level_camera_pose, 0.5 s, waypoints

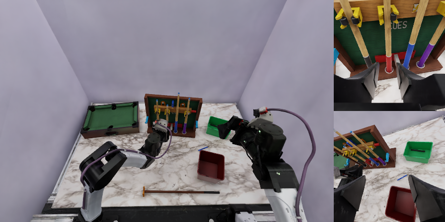R 266 510 381, -9 27 96, 94 35 -1, 90. L -8 709 538, 27 1 96, 96 1 -27, 34. Camera 840, 1 73 68, 100 -1 0
R567628345491527596594535499090 L498677384527501596596501473034

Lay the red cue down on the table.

L502676397529501596596500471034
